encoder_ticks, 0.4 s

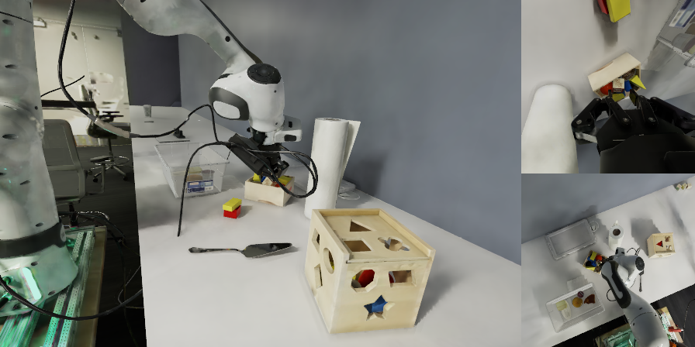R joints 9 5 -12 -131 58 144 -63, 588 39 101, 35 47 -81, -32 87 36, 46. Camera 210 -636 350, 43 85 -31, 90 -44 5
2151,2102,1909,552,2708,3688,1327,46

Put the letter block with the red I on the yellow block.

2147,2126,1910,559,2796,3678,1290,38
